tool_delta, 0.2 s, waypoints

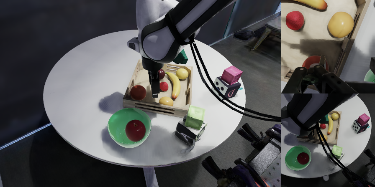R 56 493 515, 9 100 -1, 6 -2 -100, 79. Camera 613, 1 71 71, 100 -1 0

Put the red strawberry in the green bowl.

R538429510502493495501
